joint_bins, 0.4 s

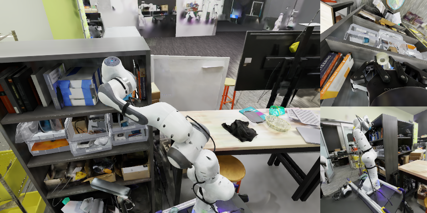R joints -62 -22 83 -69 13 97 22, 493 402 589, 49 6 -87, -12 99 0, 47. Camera -451 469 1129, 78 -32 -54, -37 -93 0

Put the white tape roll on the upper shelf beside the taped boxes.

91 126 155 140 134 127 124 19
